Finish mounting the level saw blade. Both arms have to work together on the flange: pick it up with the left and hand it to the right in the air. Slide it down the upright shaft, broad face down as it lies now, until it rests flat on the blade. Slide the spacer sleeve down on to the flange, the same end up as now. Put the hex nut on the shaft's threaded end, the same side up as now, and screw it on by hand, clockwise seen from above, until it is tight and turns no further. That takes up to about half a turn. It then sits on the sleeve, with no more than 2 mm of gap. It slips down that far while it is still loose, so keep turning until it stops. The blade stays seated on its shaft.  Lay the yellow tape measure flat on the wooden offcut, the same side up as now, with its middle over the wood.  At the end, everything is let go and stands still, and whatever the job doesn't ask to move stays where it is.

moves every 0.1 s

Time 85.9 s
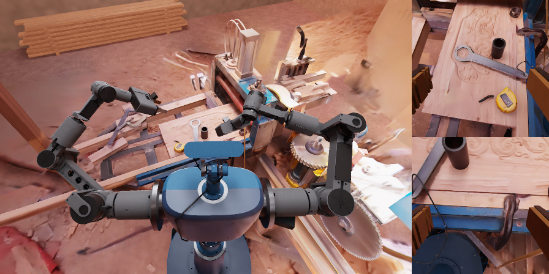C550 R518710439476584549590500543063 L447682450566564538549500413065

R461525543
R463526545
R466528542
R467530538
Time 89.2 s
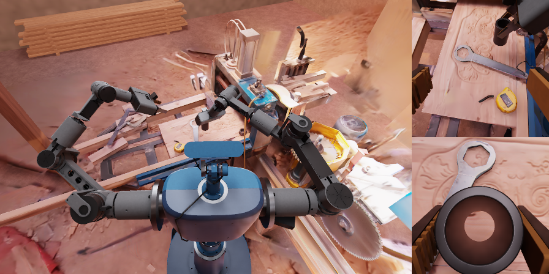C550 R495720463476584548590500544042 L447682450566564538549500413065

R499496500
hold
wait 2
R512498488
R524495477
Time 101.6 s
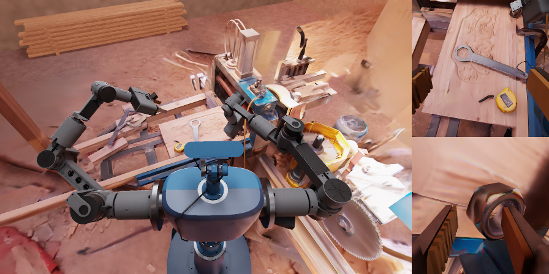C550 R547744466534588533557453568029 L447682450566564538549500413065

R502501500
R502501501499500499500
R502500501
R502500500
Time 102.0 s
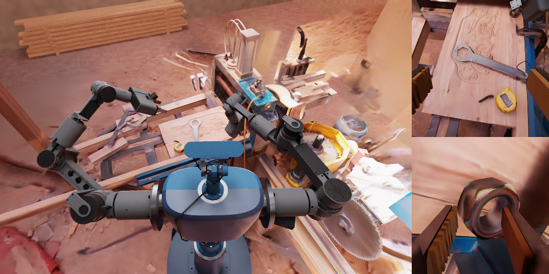C550 R549744466535588532556453568029 L447682450566564538549500413065

R502500500
R502500501
R502501501
R502500500
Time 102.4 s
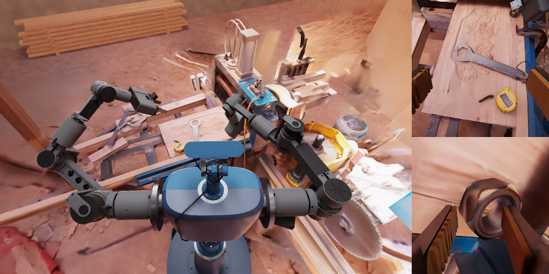C550 R549744466535588532556453568029 L447682450566564538549500413065

R502500500
R502500501
hold
hold
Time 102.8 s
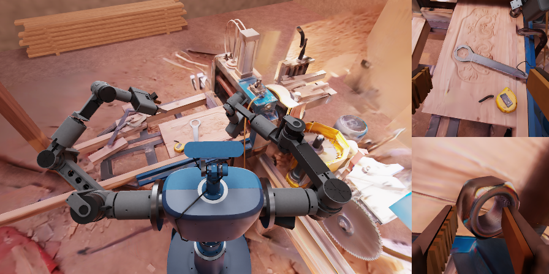C550 R550744466535588532556453568029 L447682450566564538549500413065

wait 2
R499504499
R498507498
R499506499
R500504500
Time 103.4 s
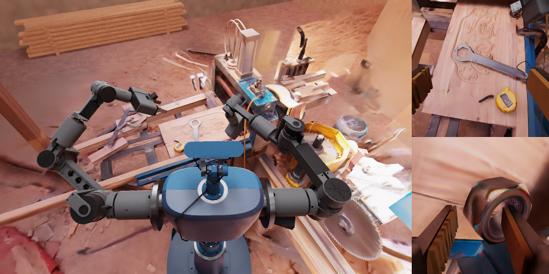C550 R549746466535588532556453568029 L447682450566564538549500413065

R500502500500501500472
R500500500500501500472
R499500500500500500484
R500500500500500500484
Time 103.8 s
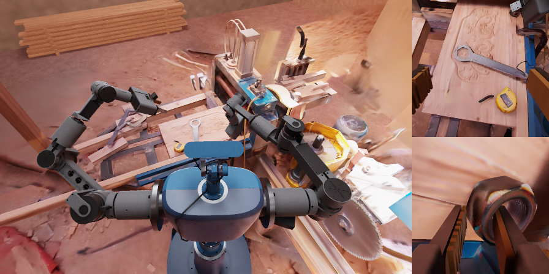C550 R550747466535588531557453567017 L447682450566564538549500413065

R500500500500500500484
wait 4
R498496500
R496493500
R483494497500495501490
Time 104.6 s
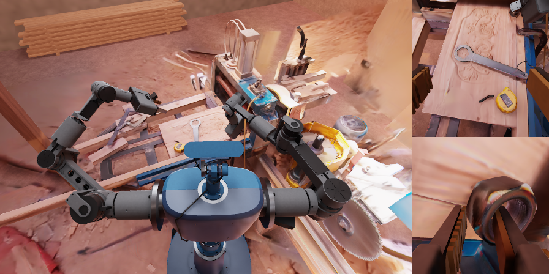C550 R548746466535588531556454568017 L447682450566564538549500413065

R471495495501490502490
R466497492501485501490
R466497491501482500490
R465498489500480499490
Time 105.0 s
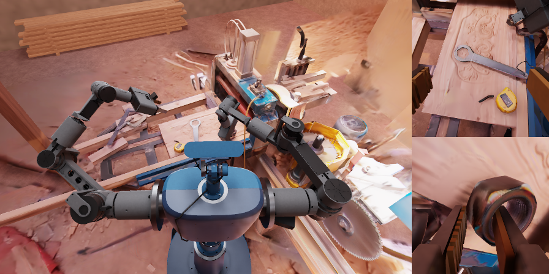C550 R533744462525588539539454580017 L447682450566564538549500413065

R466499488499478499490
R471503489500481499490
R477506491500485499490
R488506496500492499490
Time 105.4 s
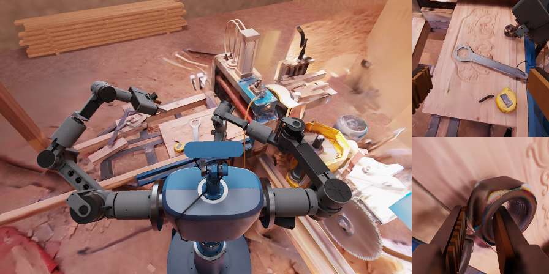C550 R521745458515588544516453587017 L447682450566564538549500413065

R498507499
R500504500500500500514
R501501501500500500513
hold
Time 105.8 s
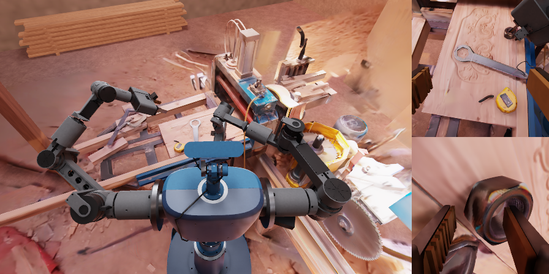C550 R521747457515588545515453587031 L447682450566564538549500413065

hold
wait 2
R500495500
R500490500
R500489503494507511510
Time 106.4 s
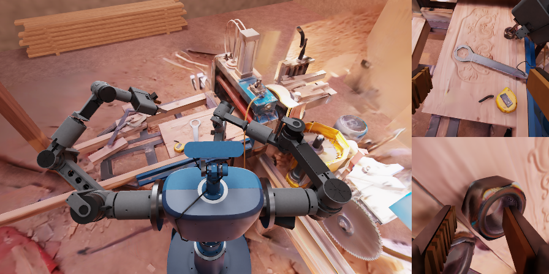C550 R521745457513590542518456588034 L447682450566564538549500413065

R501491506488514521510
R502493509487517524513
R501495509487518525511
R502497507489515521508
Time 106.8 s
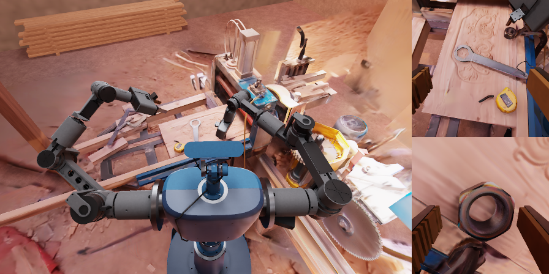C550 R521742461488596524550485585053 L447682450566564538549500413065

R502498506491511517506
R501499503495506509500
hold
hold
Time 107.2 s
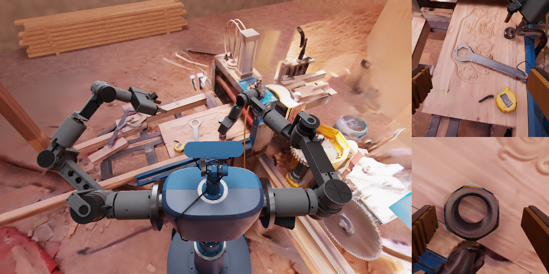C550 R522741462479596520558496581056 L447682450566564538549500413065

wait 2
R498502499
R496505498
R497510498
R499513499
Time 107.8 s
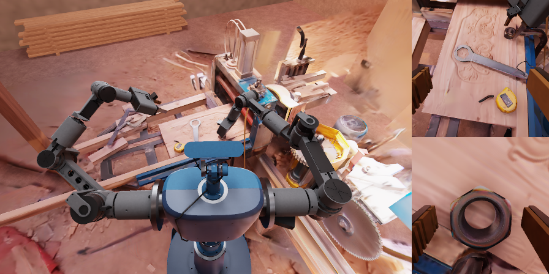C550 R521744461479596520558496581056 L447682450566564538549500413065

R501511500
R501509500
R500505501500500500460
R500501501500500500460
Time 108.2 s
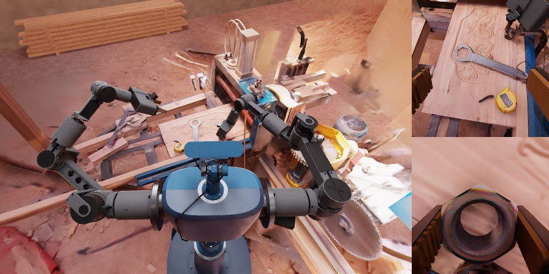C550 R520747461478596520558496581041 L447682450566564538549500413065

R500500500500500500461
R500500500500500500460
R500500500500500500460
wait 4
R500493500
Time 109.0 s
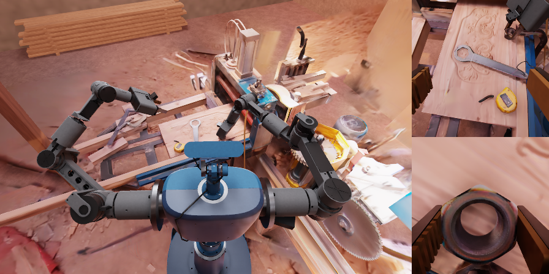C550 R521747461479596519558496581041 L447682450566564538549500413065

R500486500
R500477500
R500470500
R499471500
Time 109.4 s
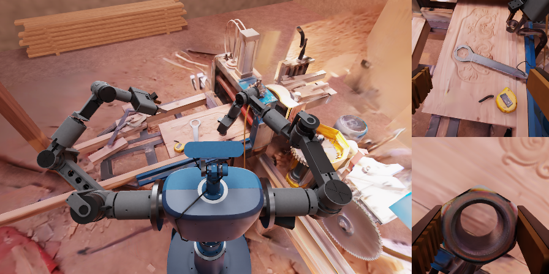C550 R521737462479596520558496581041 L447682450566564538549500413065

R499475500
R500487500
R500497500
hold
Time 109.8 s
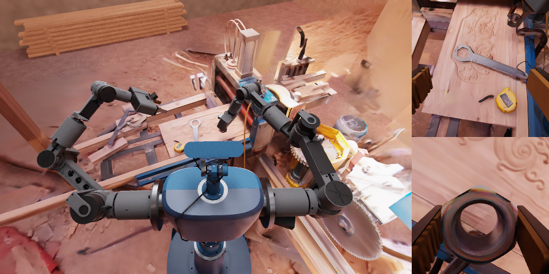C550 R521732462479596520558496581041 L447682450566564538549500413065

hold
R498495485
R497489469
R502481454
R506476444
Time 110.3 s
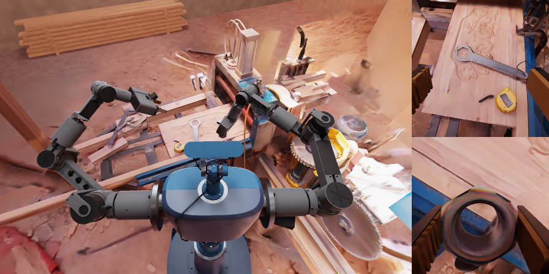C550 R520726445478596519558497581041 L447682450566564538549500413065

R516477444
R525479446
R541487456
R553494465500499500490
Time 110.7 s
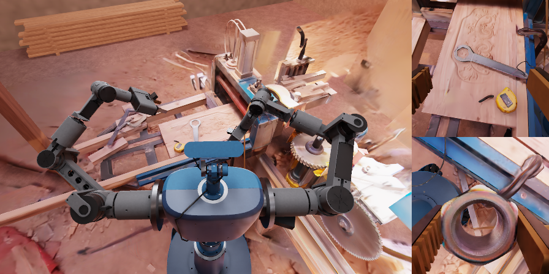C550 R533720423478596519557496582041 L447682450566564538549500413065

R560499478
R564502487500499500490
R566502495
R567500501
